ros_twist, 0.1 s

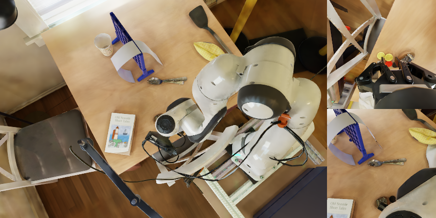R 296 226 34, 5 -14 -99, 94 35 0, 45. Camera 161 366 1236, 19 -13 -97, -60 -80 -1

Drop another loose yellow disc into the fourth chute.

twist: {linear: {x: 0.002, y: 0.002, z: 0.003}, angular: {x: 0.03, y: -0.03, z: 0.02}}
gripper: {position: 0.044}
